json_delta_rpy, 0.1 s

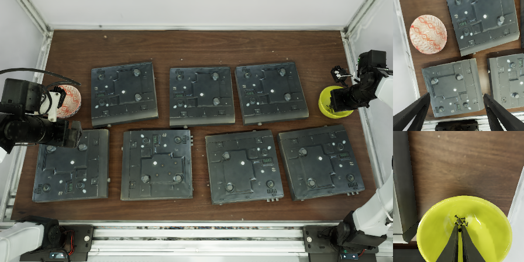R 413 -447 38, 23 4 -97, 15 -99 -1, 4. L 265 362 162, 32 -4 -95, -13 -99 0, 88. Camera -1 6 861, 36 0 -93, 0 -100 0

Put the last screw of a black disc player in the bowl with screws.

{"right": {"position": {"x": -0.1, "y": -0.1, "z": -0.3}, "grip": 0.00}, "left": {"grip": 1.00}}
